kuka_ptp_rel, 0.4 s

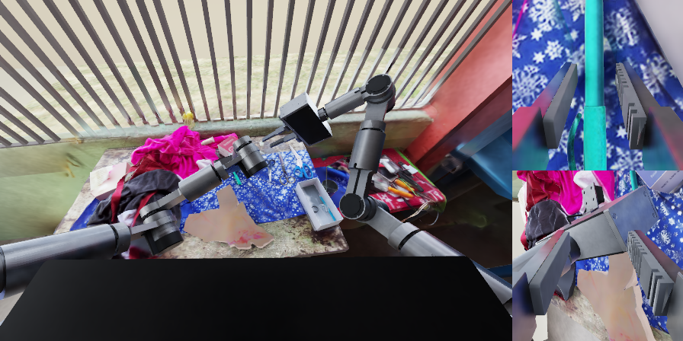R joints 156 -109 -64 -69 20 118 11, 573 -46 226, 13 75 -64, 12 -66 -74, 34. L joints -127 -116 145 -63 9 101 -80, 613 92 20, 40 18 -90, 40 -92 -1, 23. Torso joints 648. Base. Head 0 52. Camera 145 0 611, 62 0 -78, -1 -100 0

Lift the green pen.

R: GRIP(34.0)
L: PTP_REL {A1 0.34, A2 0.00, A3 0.15, A4 0.42, A5 0.15, A6 -0.63, A7 -0.09}
L: GRIP(22.1)
